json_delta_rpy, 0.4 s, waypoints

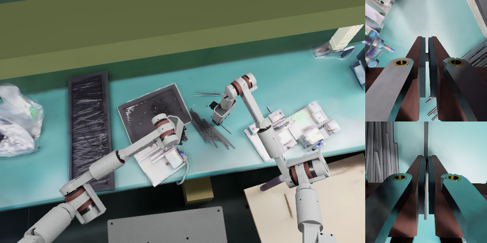R 532 -266 11, 0 1 -100, 65 -76 -1, 2. L 473 -115 39, 5 -24 -97, 93 -34 13, 3. Camera 136 -65 1342, 30 -4 -95, -11 -99 1

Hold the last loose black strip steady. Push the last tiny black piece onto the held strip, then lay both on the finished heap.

{"right": {"position": {"x": 1.4, "y": -1.4, "z": 0.1}, "rotation": {"roll": -0.2, "pitch": -0.1, "yaw": 0.1}, "grip": 0.02}, "left": {"position": {"x": -0.1, "y": 0.0, "z": -0.1}, "grip": 0.02}}
